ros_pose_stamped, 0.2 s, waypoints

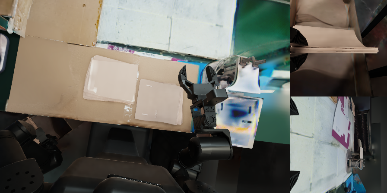R 472 -216 196, 93 18 -31, 19 -98 -2, 94. L -54 470 -317, 0 52 -86, 65 -64 -39, 14. Camera 292 49 808, 3 -15 -99, 18 -97 15
right_pose: {position: {x: 0.4725, y: -0.2155, z: 0.1960}, orientation: {x: -0.805, y: -0.070, z: -0.586, w: 0.063}}
right_gripper: {position: 0.0944}
left_pose: {position: {x: -0.0543, y: 0.4698, z: -0.3172}, orientation: {x: -0.902, y: -0.337, z: -0.092, w: 0.253}}
left_gripper: {position: 0.0136}

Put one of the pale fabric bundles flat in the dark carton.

left_pose: {position: {x: -0.0216, y: 0.4402, z: -0.3805}, orientation: {x: -0.902, y: -0.337, z: -0.093, w: 0.255}}
left_gripper: {position: 0.0000}
